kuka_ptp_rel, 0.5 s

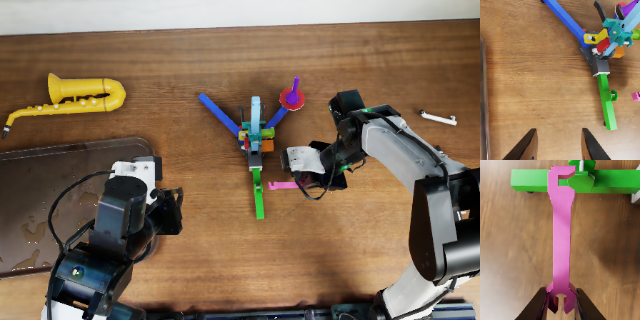R joints 9 105 66 -55 -29 -83, 287 -118 66, -14 47 -87, 99 8 -11, 19. L joints -20 44 41 -41 4 -24, 232 151 200, 64 -30 -71, -8 -94 33, 29. Camera 27 35 890, 36 -1 -93, -4 -100 0

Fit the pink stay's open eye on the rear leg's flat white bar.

R: PTP_REL {A1 3.44, A2 -0.54, A3 -1.60, A4 3.52, A5 -11.65, A6 6.97}
R: GRIP(5.3)
L: PTP_REL {A1 -23.62, A2 1.48, A3 -6.48, A4 13.47, A5 -19.05, A6 -25.47}
L: GRIP(28.3)
